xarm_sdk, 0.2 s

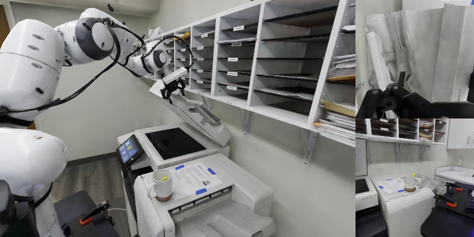R 764 223 363, 38 -16 -91, -86 31 -41, 88. Camera 11 -466 592, 70 64 -32, 68 -74 0
arm.set_servo_cartesian([763.5, 223.4, 362.9, -155.8, -1.0, -110.3])
arm.set_gripper_position(850)

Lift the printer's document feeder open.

arm.set_servo_cartesian([787.3, 213.9, 371.4, -149.8, -0.2, -110.9])
